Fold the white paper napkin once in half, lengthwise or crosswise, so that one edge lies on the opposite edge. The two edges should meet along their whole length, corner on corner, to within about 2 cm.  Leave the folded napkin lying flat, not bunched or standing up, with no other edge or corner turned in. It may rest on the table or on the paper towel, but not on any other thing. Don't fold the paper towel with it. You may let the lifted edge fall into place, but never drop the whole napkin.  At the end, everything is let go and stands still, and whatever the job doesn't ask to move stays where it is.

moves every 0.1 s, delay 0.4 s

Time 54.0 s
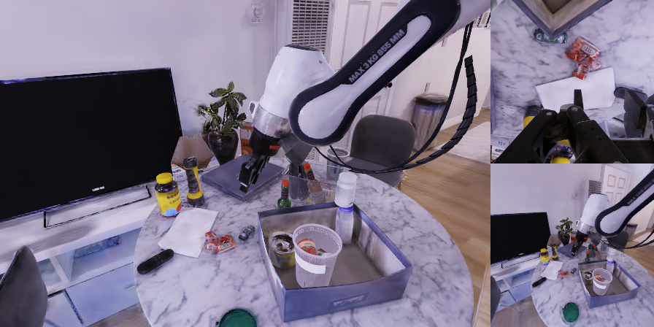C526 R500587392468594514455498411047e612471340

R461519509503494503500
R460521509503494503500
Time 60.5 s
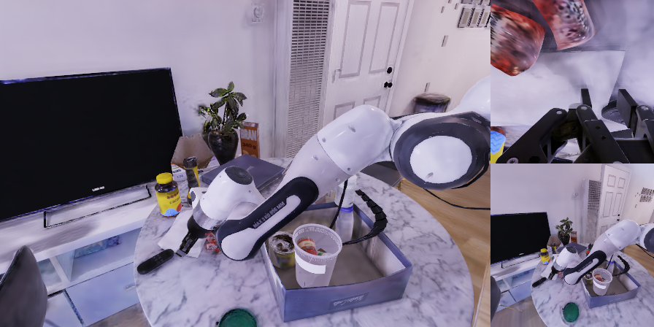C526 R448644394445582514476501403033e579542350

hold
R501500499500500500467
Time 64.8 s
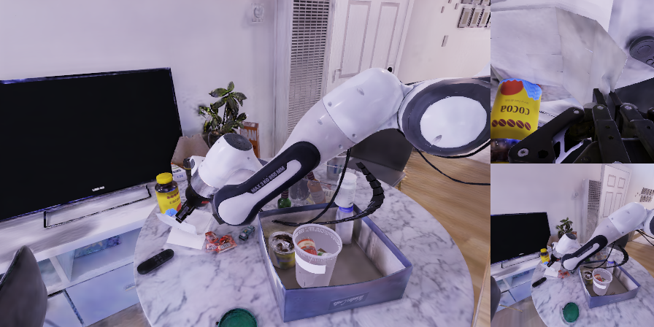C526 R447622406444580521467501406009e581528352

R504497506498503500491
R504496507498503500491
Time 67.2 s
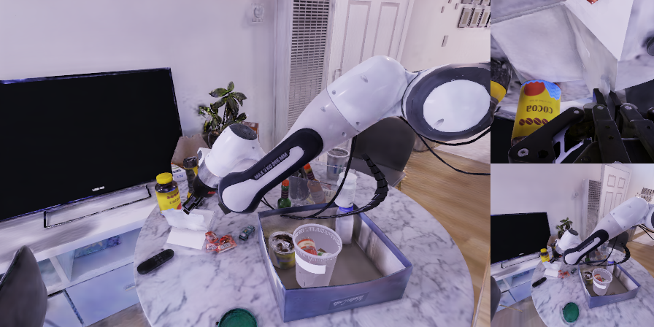C526 R452620412446581522462500407009e582524354

R501518528501501505491
R496510525501501506491
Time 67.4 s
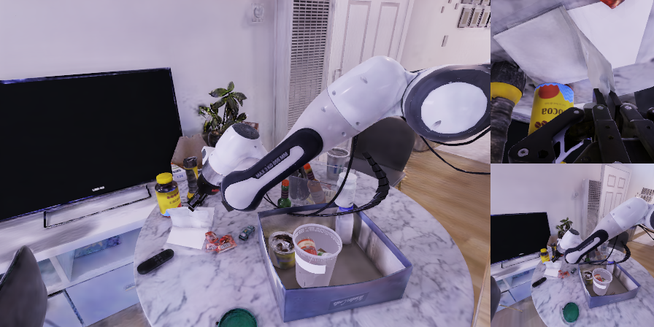C526 R456621417448582524460501408009e583524355

R494504521501500507491
R493501521501500507491
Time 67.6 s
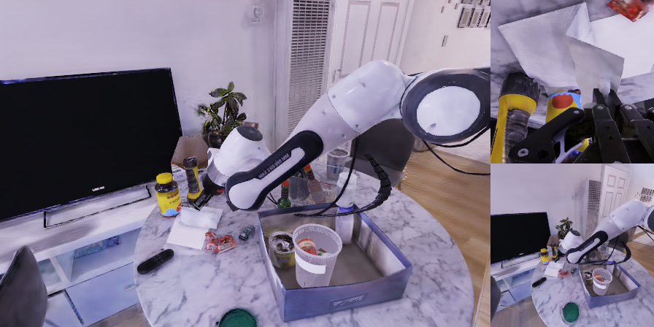C526 R459625422449582525458501409009e584526357

R494501519501500506491
R494502518501500506491
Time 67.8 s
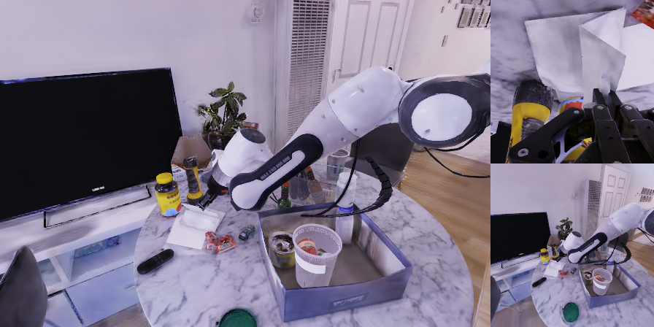C526 R461628426450583526457502410009e584529359

R494504516501500506491
R495505515501500506491
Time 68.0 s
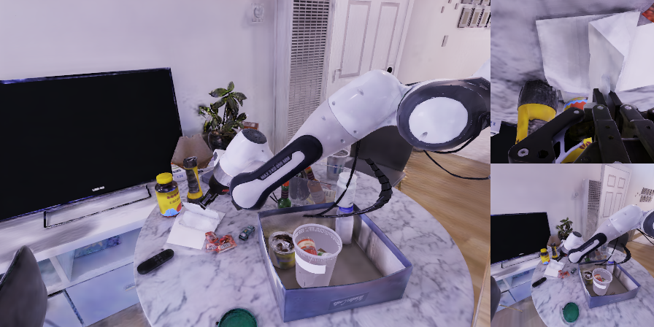C526 R462628429449582526457502410008e585530360

R495506515501500506491
R495505515501500506491
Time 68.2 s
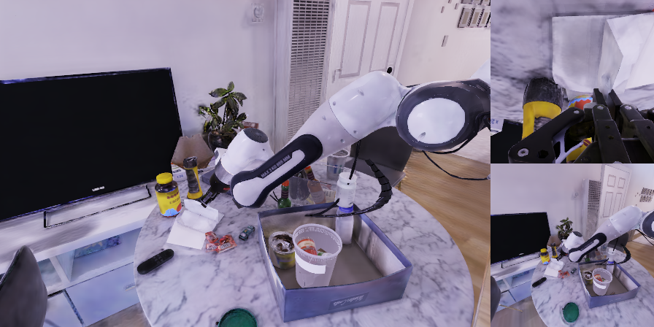C526 R462628431448581526457502410008e586531361

R495504514501500506491
R494503511501501506491
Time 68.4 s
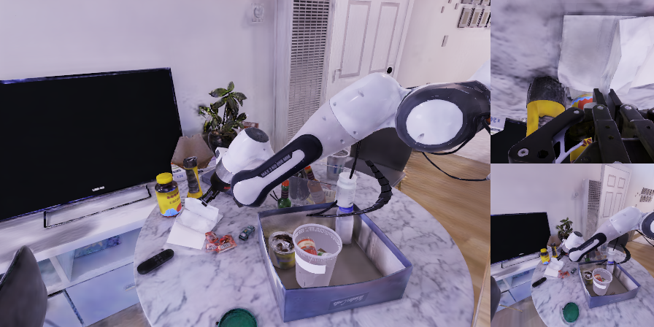C526 R462628432448581526457502410008e586532361

R494502509501501505491
R493502507500501505491
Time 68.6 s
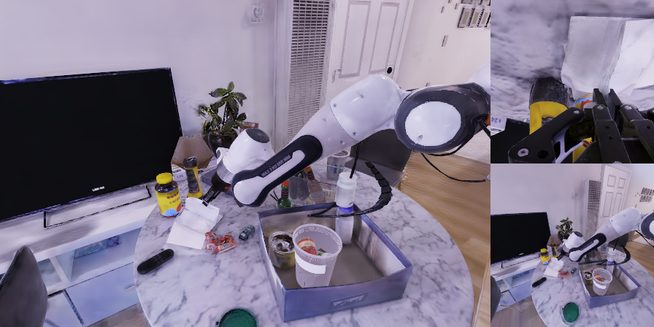C526 R462628434447581526457502410008e586533362

R493501507500500505491
R494502506500500505491
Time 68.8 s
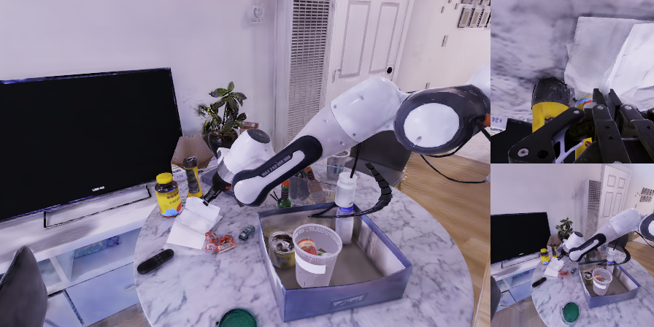C526 R463629435447581526458502409008e587534362

R496502507501500504491
R497502506501501503491
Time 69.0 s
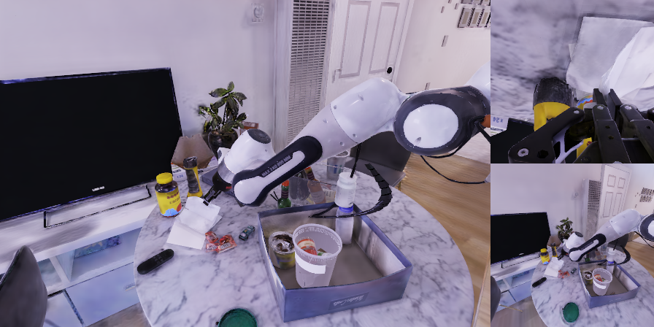C526 R463629435447580526457502410008e587535363

R498500504
R498499500
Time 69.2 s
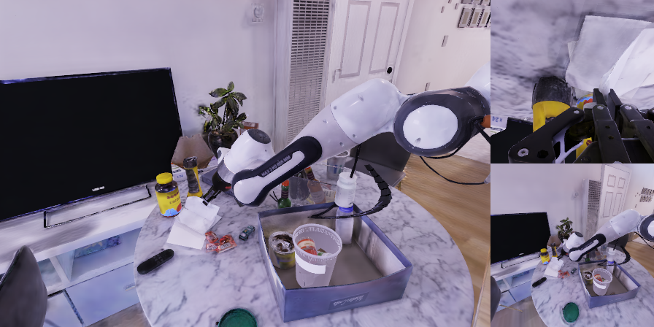C526 R462629435446580526457501410008e587536363

R498498499
R500498499
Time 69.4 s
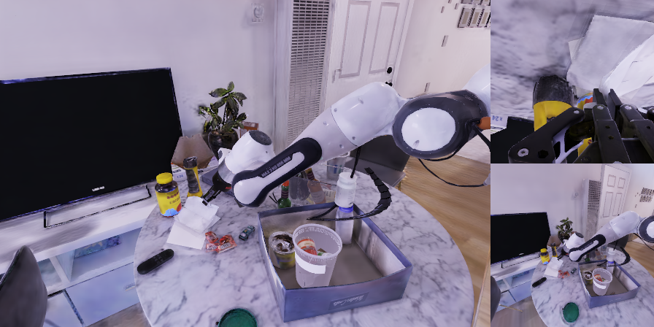C526 R462629436444579526457500410008e587538363

hold
hold
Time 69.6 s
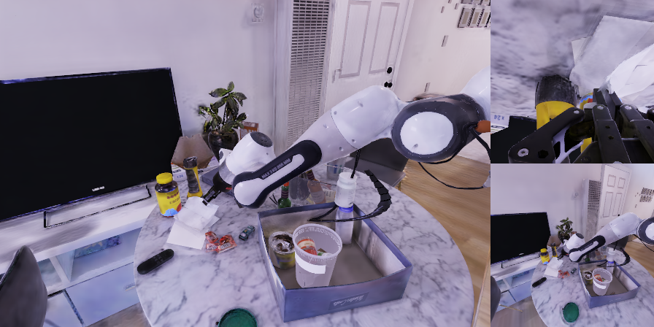C526 R461630437443578527457500410008e587539363

R502500499
R502500499
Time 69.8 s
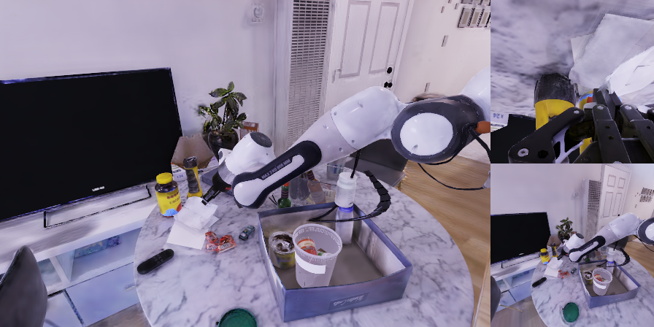C526 R461629437443578527457500410008e587539363

R502500499
R502500499
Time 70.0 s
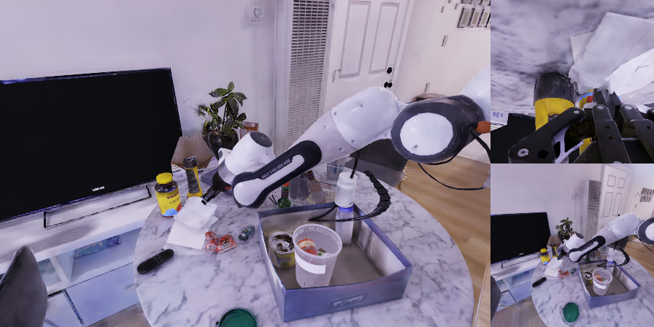C526 R461629437443577527457500410008e587539363

R502500499
R503505498
R503509498
R503512498501500500491
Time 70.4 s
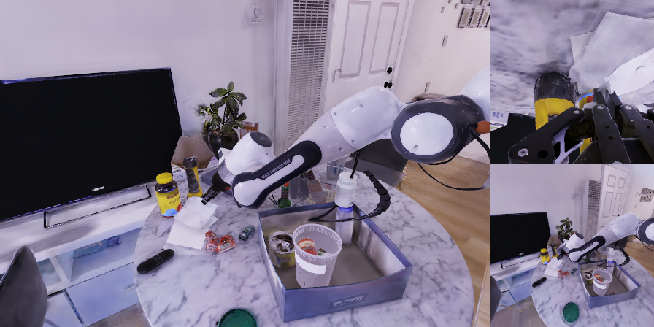C526 R461629437443577527457500410008e587539363

R503511499
R502511500
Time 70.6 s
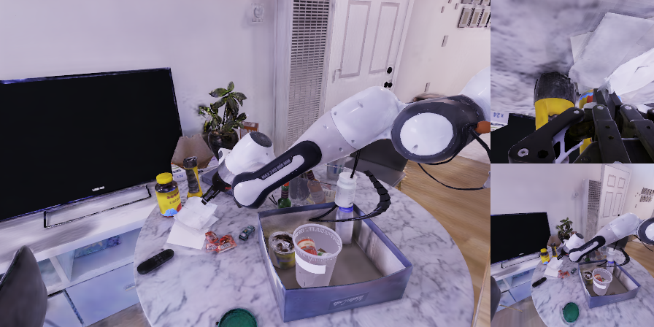C526 R461629437443577527457500410008e587539363

R502511500
R502511501
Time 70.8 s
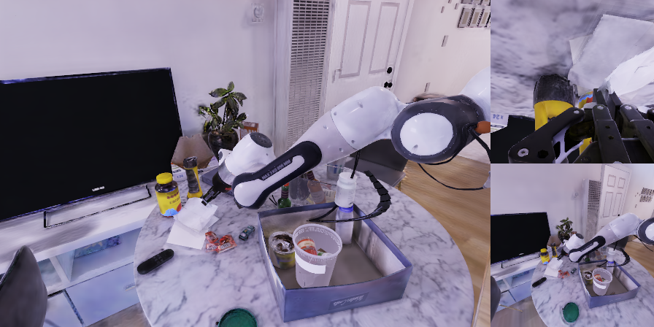C526 R461630436443578527457499410008e587540363

R501511501501500501491
R501508502
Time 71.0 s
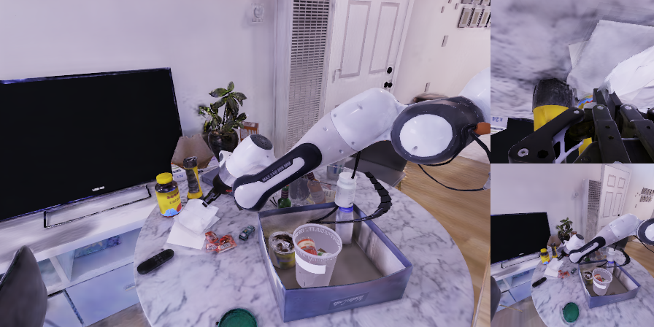C526 R461632436443578527457499410008e587540363

R500505503
R499502503
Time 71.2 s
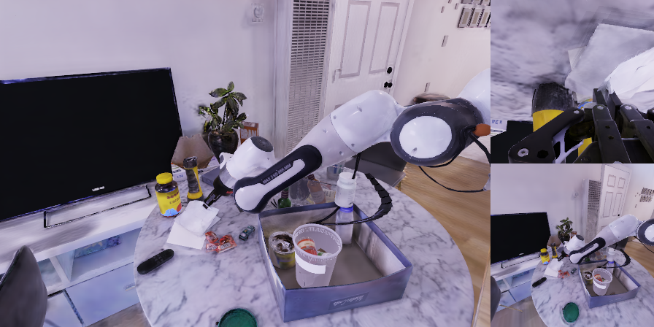C526 R462633436443578527457499410008e587541363

R498501503
R498500503
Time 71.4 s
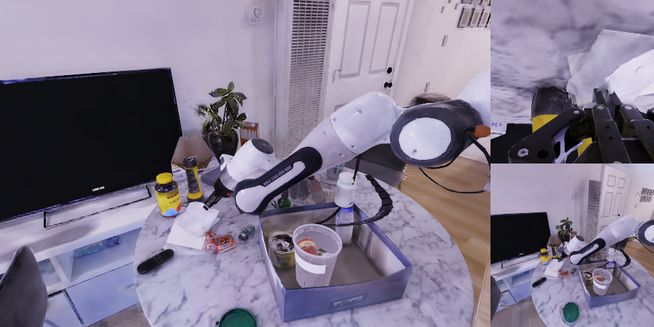C526 R462635435443578527457499410008e587541363

R498500503
R498501502
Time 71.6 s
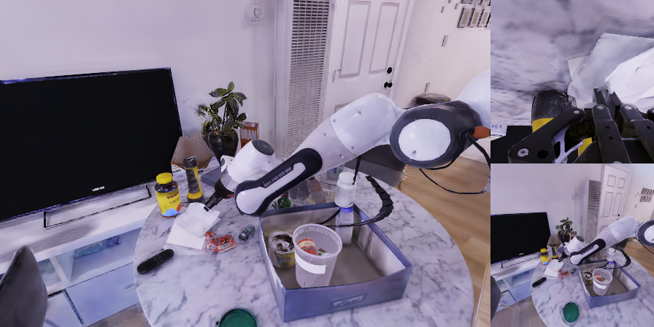C526 R462635435443578527457499410008e587542363

R498501502
R499501502
hold
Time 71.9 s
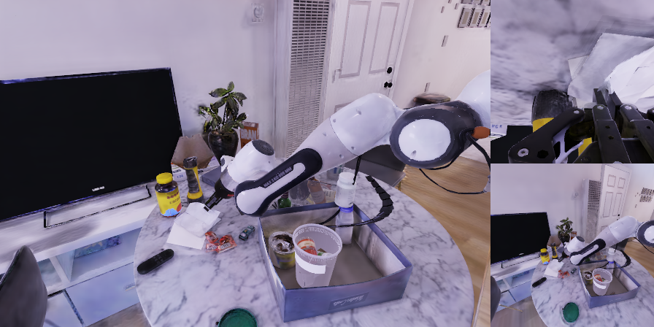C526 R462635435443578527457499410008e587542363

hold
hold
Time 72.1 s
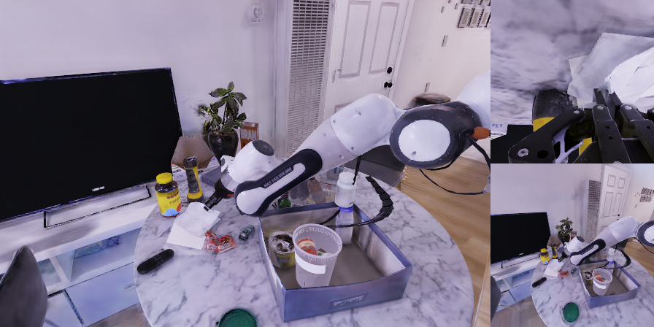C526 R462635436443578527456499410008e587542363

hold
hold
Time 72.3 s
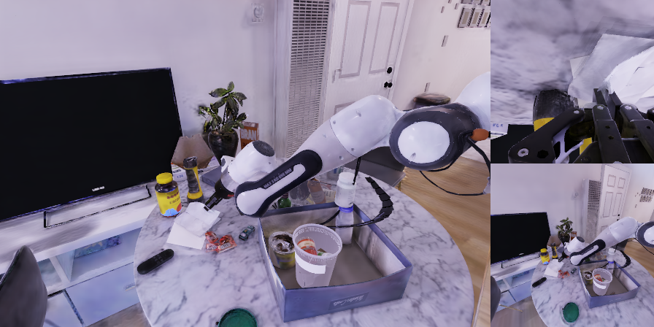C526 R462636436443577527456499410008e588543363

hold
hold
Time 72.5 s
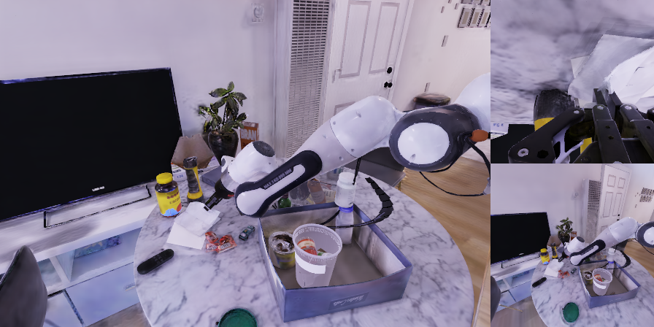C526 R462636436443577528456500410008e588543363

hold
R499500498500500500524
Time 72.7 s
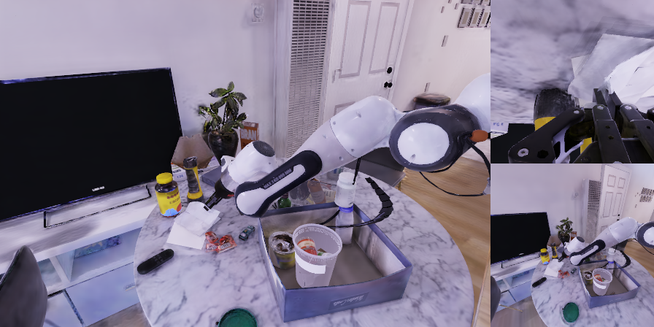C526 R462636436442577528457500410008e588543363

R499500498500500500524
R499500498500500500523
R500500499500500500514
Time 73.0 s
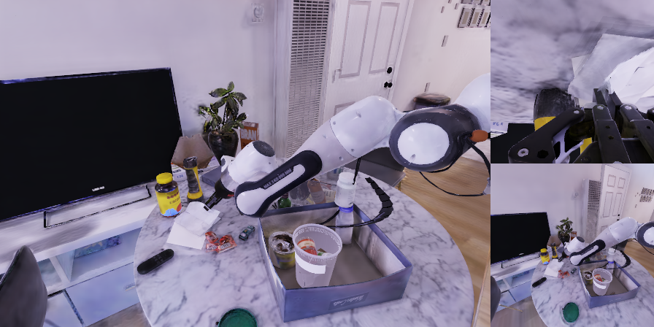C526 R462636436442577528457500410008e588543363

R501500500500500500505
hold
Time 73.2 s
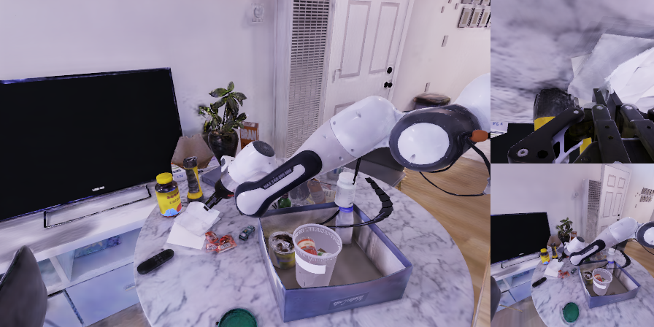C526 R462636436442577528457500410014e587543363

hold
hold
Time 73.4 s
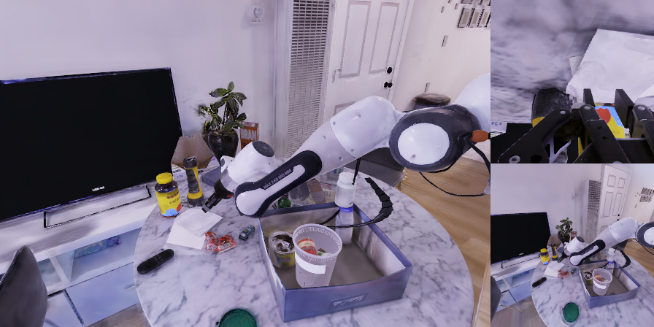C526 R462636436442577527457500410030e587543363

hold
hold
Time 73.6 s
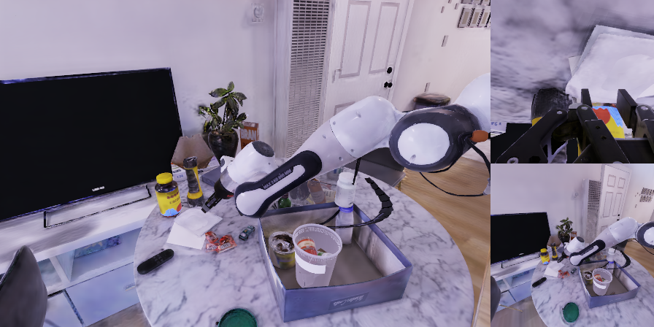C526 R462635436442577527457500410033e587543363

hold
hold
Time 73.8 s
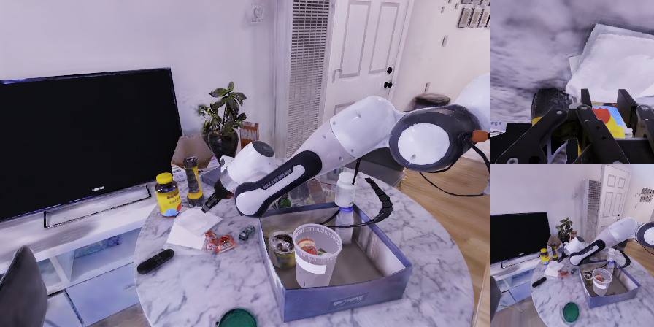C526 R462635436442577527457500410033e587543363

R510481497499500497478
R518461493499500494478
R527442489498500491492
R534430485497501489500
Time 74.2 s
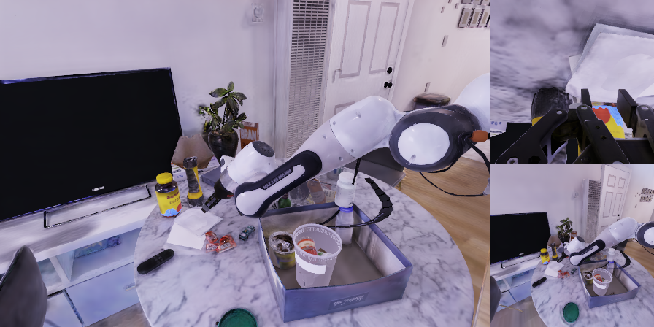C526 R462635436442577528457500410033e587543363

R541426481496501487519
R547429478495502485511
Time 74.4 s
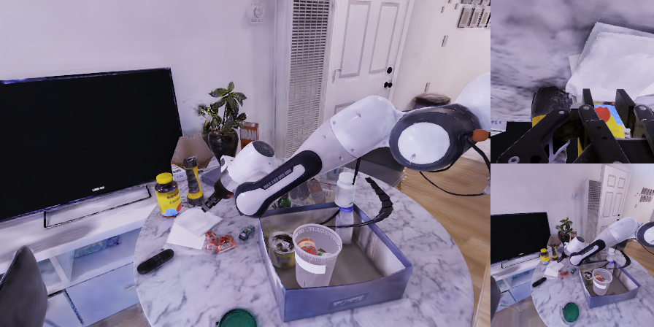C526 R462634436442577528457501410025e587541363

R542452480495502487509
R534474484496502490500
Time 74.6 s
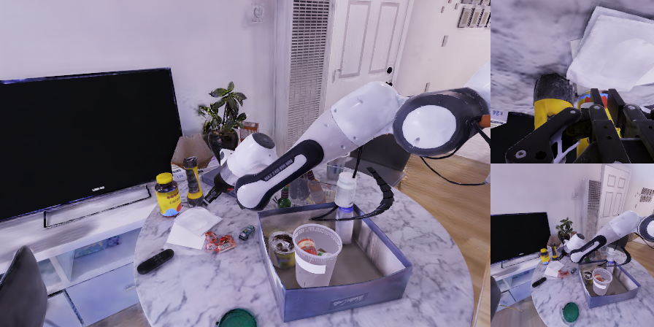C526 R463626436443577528458502409018e588533363

R525493487496502493500
R518503490497502495500
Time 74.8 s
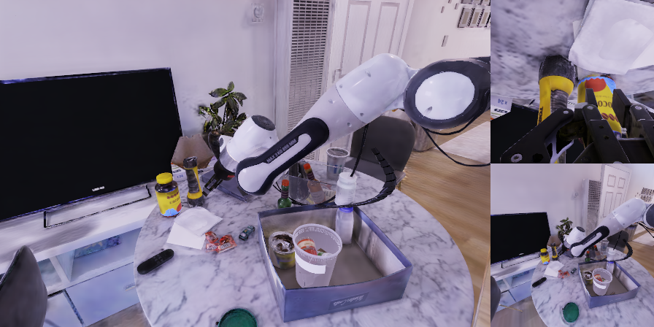C526 R465615435446579528459504409028e589520363

R513504493497502497500
R509500495498502498500
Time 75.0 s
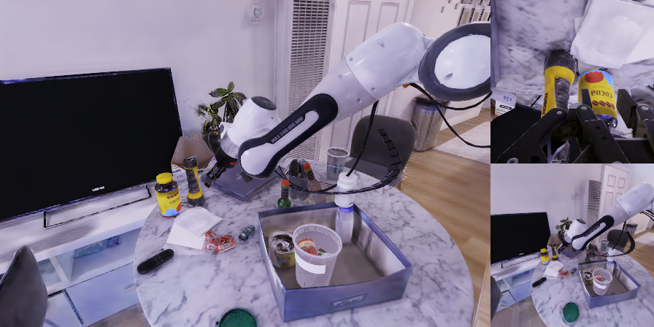C526 R469606433450582527459505409033e591510361

R506496497
R504494498
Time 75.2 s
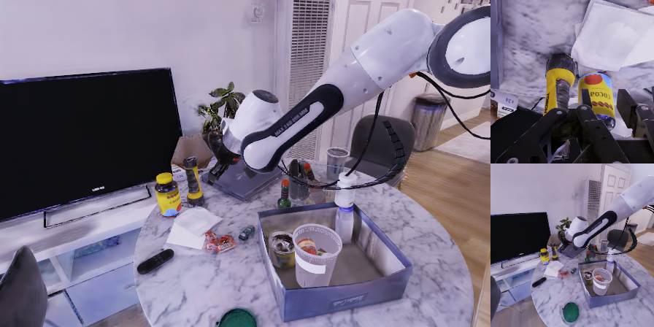C526 R472605432452584526459505409033e592506360

R502496499
R501498499
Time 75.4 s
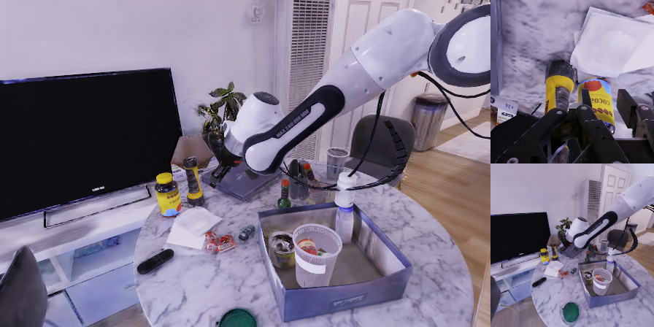C526 R473607431453585526458505409033e593506360

hold
R499502501
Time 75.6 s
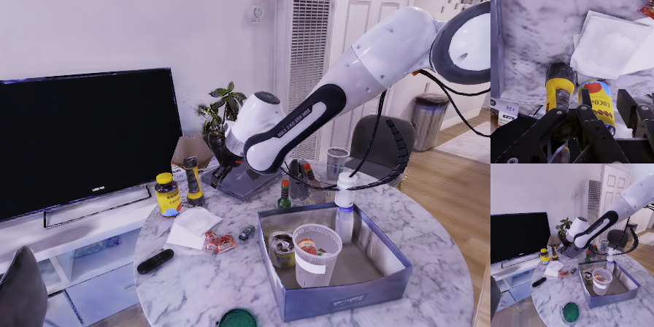C526 R474606430454585525458504409033e593505360

R499502501
R498501501
